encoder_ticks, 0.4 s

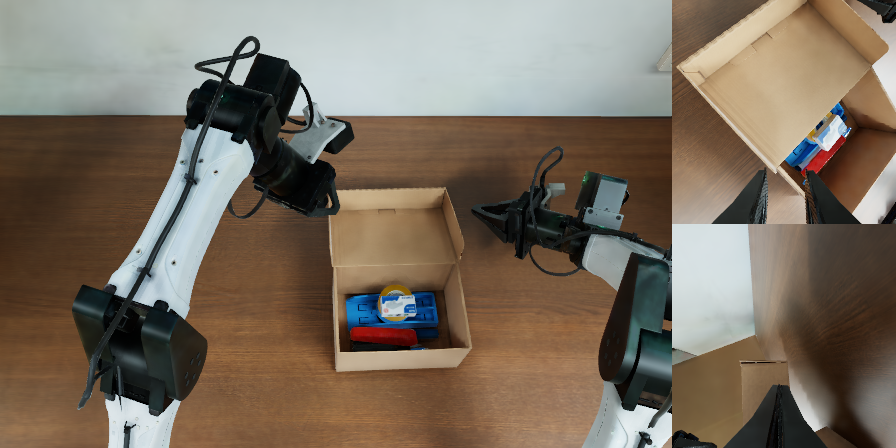R joints -16 128 78 -2 -63 56, 503 -235 78, 51 78 -36, -41 -15 -90, 1. L joints -19 132 139 -84 29 12, 435 17 206, 4 -52 -85, -57 -71 41, 20. Camera 35 17 868, 49 -2 -87, -1 -100 2
1862,3504,2937,2021,1334,2685,1,1830,3546,3633,1097,2376,2185,20

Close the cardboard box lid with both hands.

1866,3491,2935,2014,1321,2690,1,1955,3585,3415,1337,2675,1857,10
